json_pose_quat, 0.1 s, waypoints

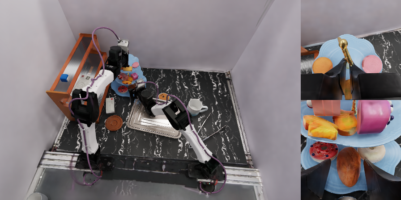R 507 155 55, 80 60 -3, 60 -80 1, 63. L 581 197 249, 93 -16 -33, -17 -99 -1, 7. Camera -198 8 973, 56 2 -83, 7 -100 2
{"right": {"position": [0.507, 0.155, 0.055], "rotation": [0.218, -0.679, -0.230, -0.662], "gripper": 0.063}, "left": {"position": [0.581, 0.197, 0.249], "rotation": [0.046, 0.812, -0.070, 0.578], "gripper": 0.007}}

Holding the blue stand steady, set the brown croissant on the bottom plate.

{"right": {"position": [0.473, 0.130, 0.104], "rotation": [0.217, -0.680, -0.227, -0.662], "gripper": 0.091}, "left": {"position": [0.581, 0.196, 0.249], "rotation": [0.047, 0.812, -0.077, 0.577], "gripper": 0.030}}
